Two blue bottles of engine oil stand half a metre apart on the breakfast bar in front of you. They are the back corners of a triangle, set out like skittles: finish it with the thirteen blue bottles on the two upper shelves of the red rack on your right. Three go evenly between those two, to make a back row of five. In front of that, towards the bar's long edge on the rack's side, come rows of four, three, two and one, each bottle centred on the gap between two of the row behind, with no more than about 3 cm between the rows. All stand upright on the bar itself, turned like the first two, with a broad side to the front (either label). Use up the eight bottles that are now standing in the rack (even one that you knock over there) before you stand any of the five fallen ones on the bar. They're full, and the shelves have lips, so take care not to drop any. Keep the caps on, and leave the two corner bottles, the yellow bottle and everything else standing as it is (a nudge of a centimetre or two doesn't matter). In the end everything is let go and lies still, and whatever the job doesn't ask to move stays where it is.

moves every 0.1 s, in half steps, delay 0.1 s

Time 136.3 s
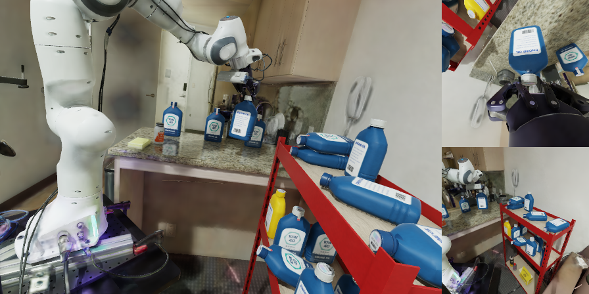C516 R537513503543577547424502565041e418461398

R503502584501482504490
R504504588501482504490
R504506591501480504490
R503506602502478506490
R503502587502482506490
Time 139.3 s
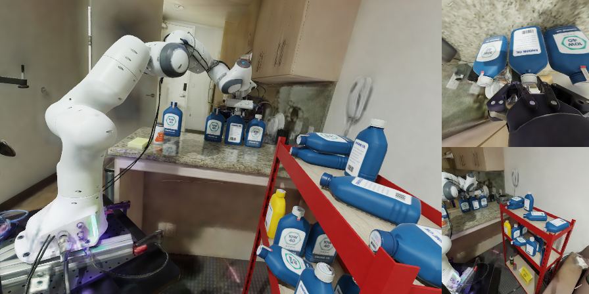C516 R533539574512574567401503514041e447489442

R505506512510504505490
R503506510508502506490
R502506509508502506490
R504506507508502506490
R504506507508502506490
R504506507508502506490
R504506507508502506490
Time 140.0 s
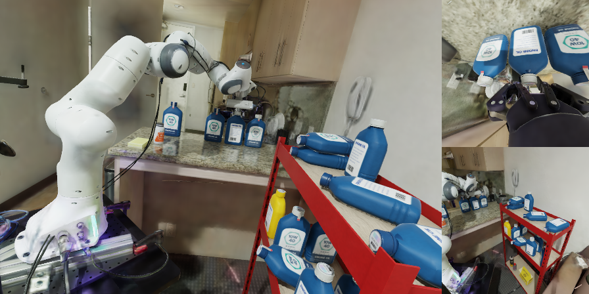C516 R533539575512573567401503514041e447489442

R502506506507502505490
R501506504504502505490
R500506503
R498506501
R498506501
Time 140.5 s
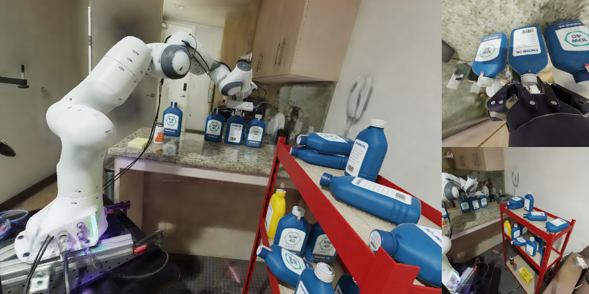C516 R534539575511571570401501515041e448490442

R498506501
R498506501
R498506501
R498506501
R498506501
R497506500
R499506498
R499506498
R499506498
R499506498
R499506498
R499506498
R499506498
R499506498
R499504498498500501532
R499504498500500500532
R499502498500500500532
R500494497499500498525
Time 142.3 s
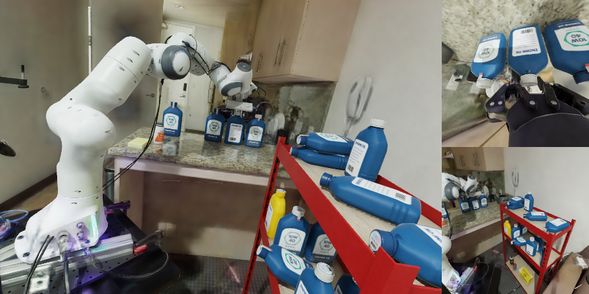C516 R533541576510571569401499515056e448490442

R499462477500500497517
R498434457500500497509
R499406422502504496500
R499390388503506497500
R504406368503512497500
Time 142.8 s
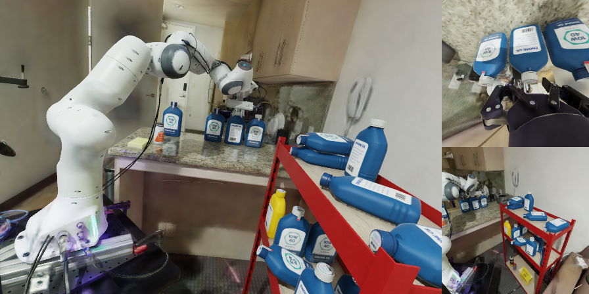C516 R535534572512570571402499518073e447487439

R506430359503516497500
R507454360503518495500
R502474385502514493500
R504480390504514492500
R507478387504516492500
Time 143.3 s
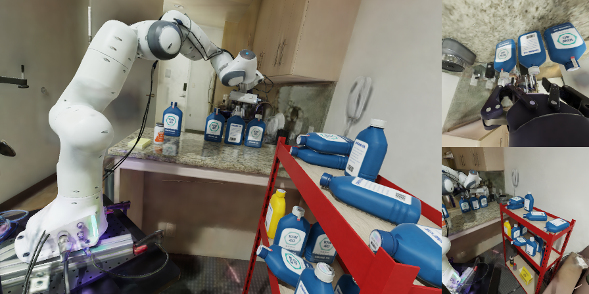C516 R539526555519567571404497528073e442476428

R513472379505518490500
R509472393502514490500
R509468390504514489500
R509468387504516489500
R514468381504518489500
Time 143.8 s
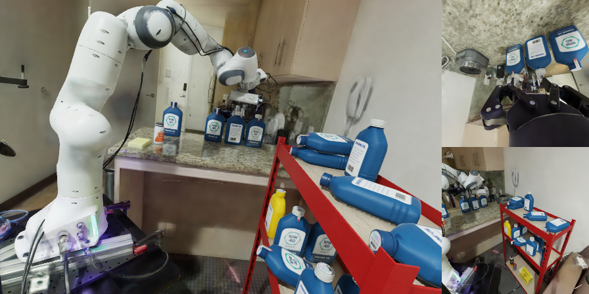C516 R544523542527565571408496538073e437471422

R509472396502514490500
R509470393502516490500
R510470392504518489500
R514468383504520489500
R508472399501516489500
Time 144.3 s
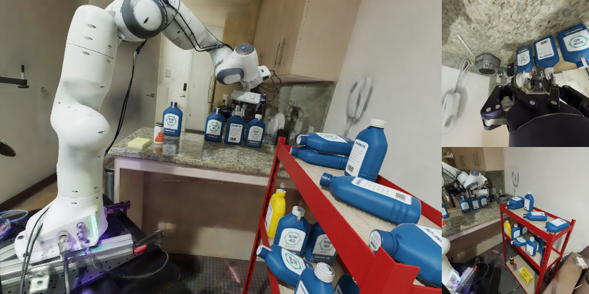C516 R550520525538561569414496551073e432467415

R509472396501516489500
R510470394501518489500
R514470386502522490500
R510472400501518492500
R511472399502520493500
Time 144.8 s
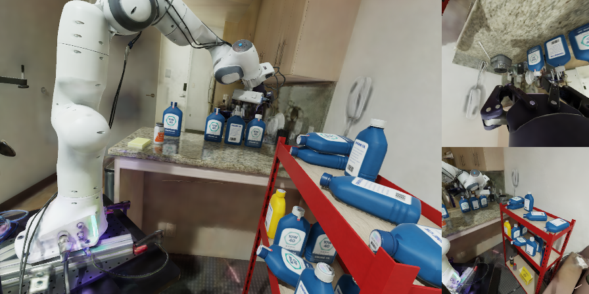C516 R555517510548559565420498561073e429464409

R512470396502522493500
R516470389502524493500
R510474403501520492500
R513474400499522493500
R516474398498524491500
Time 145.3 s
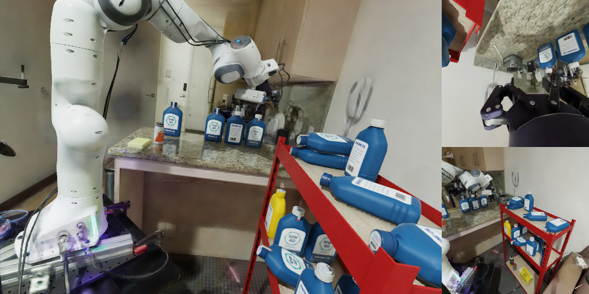C516 R561514498557556560428497570073e426463405

R520472391496526493500
R515476406498522494500
R516476405498524494500
R521474404496526495500
R526474397496530495500
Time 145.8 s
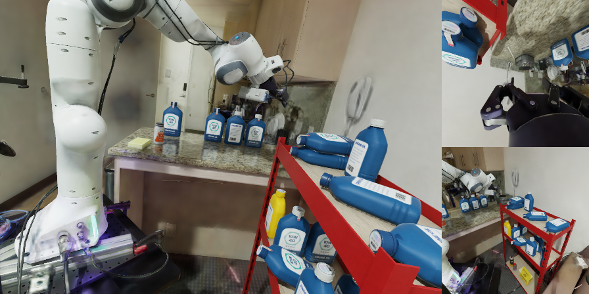C516 R567512483566556551440498580073e425462402

R517476412496524495500
R519476414497524497500
R520474415496526498500
R526472407496528498500
R519472421496524498500
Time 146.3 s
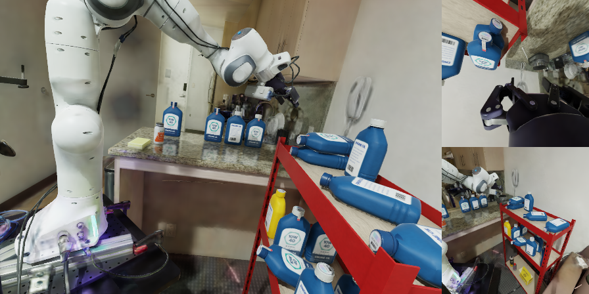C516 R575510468573557538455498589073e425462400

R522472421497524500500
R526468423496524501500
R534466416495528504500
R530468427494522502500
R536470428494524502500
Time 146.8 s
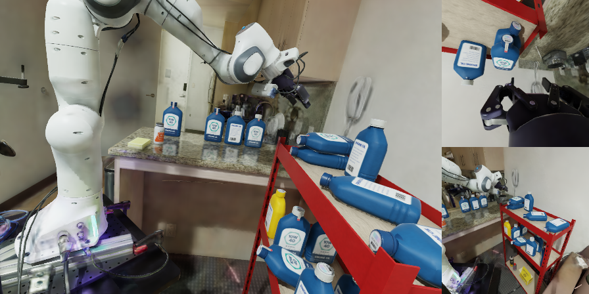C516 R581508454577559524471498596073e426462399

R543472427494524505500
R549474419494528505500
R544474431494524502500
R547472429494524502500
R550472423494526505500
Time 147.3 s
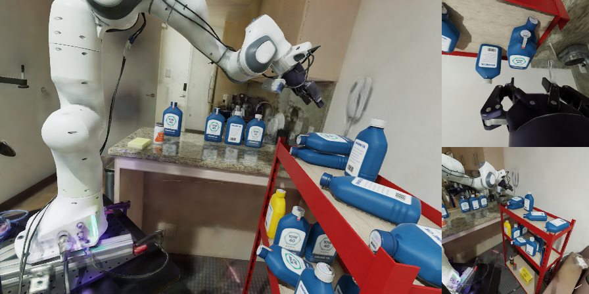C516 R589506441577562511487498599073e429463398

R554470415494528505500
R549470427494524505500
R550470426494524505500
R552470422494526505500
R555468417494528505500
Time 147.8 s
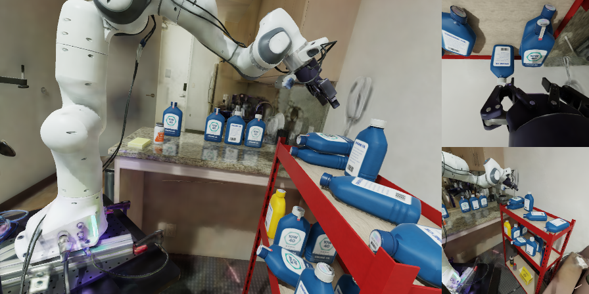C516 R596504429575567499503497600073e435465399

R550468426494524502500
R547470432494522502500
R541472440494520502500
R536472446494518502500
R531472450494516502500
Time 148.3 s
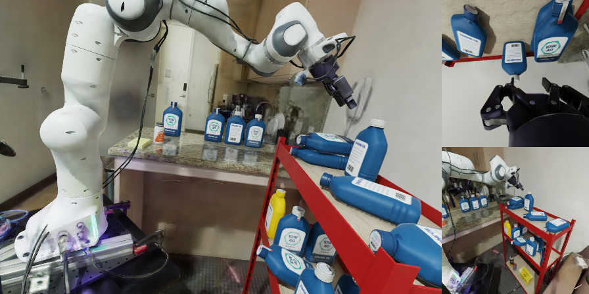C516 R605503417571570488519497598073e443468400

R526472457493514501500
R522474461493512501500
R518474466494510500500
R516476466494508500500
R514476467494508500500
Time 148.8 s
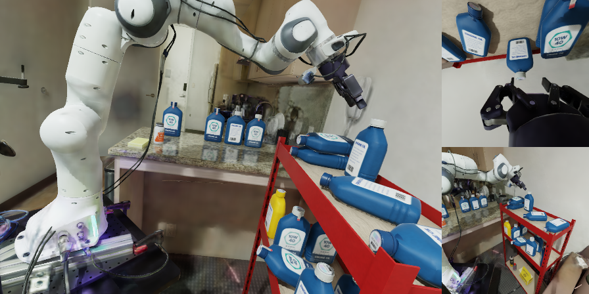C516 R608502413568571484525498597073e447470401

R513476466494508500500
R510476471494506500500
R506476476494504500500
R503478482494502500500
R500478484
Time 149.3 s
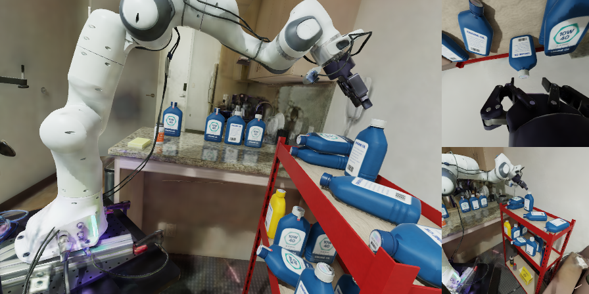C516 R610501410567572482528498596073e450472401

R498480486
R497480484
R498482486
R498488488
R496494493
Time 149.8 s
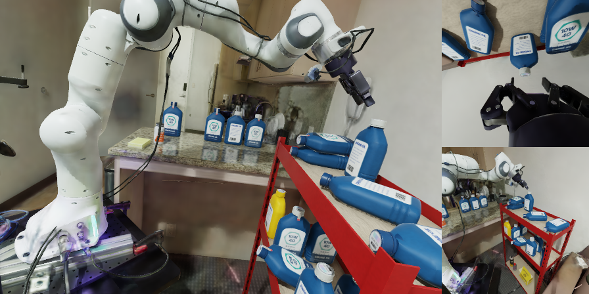C516 R611499409568571481529499596073e450472401

R497498497
hold
hold
hold
hold
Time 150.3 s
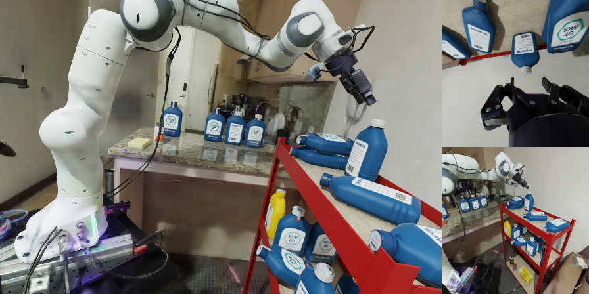C516 R611499408568571480529500596073e450472401

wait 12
R514520498
R532538494
R549554490
R563564488
R570558490
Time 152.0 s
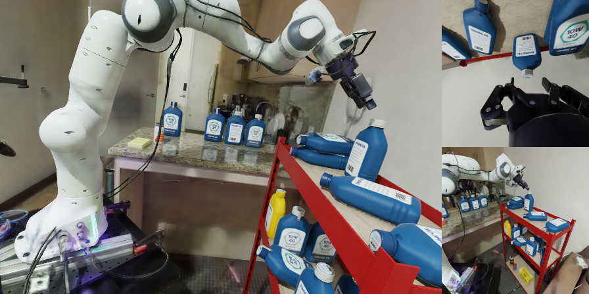C516 R612505406566572479529502596073e452473401

R573546493
R567532498503498495500
R561522501503498495500
R549508503502498493500
R541500505502498493500
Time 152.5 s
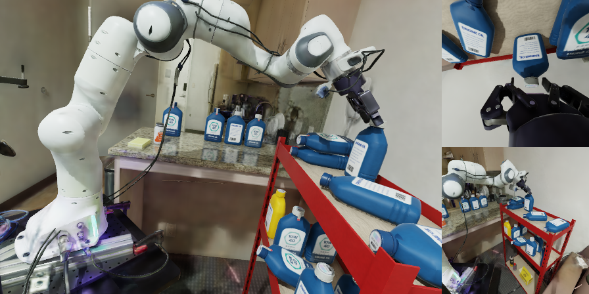C516 R618512404565573478529502596073e458477401

R532496507502498493500
R529496507503498495500
R528496508503498495460
R526498506503498495460
R525500505502498496460
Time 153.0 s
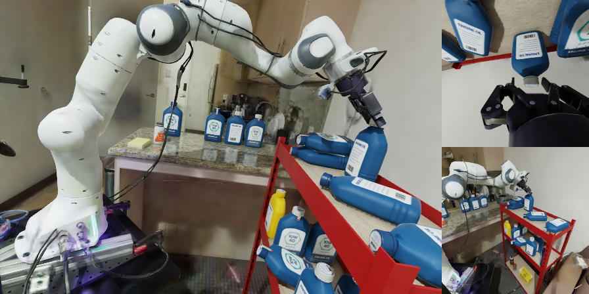C516 R621512404566572479529501596062e460479402

R518502503502498496460
R511500501500500497460
R503500497500500500460
R499500496500502500460
R497502497500502500460
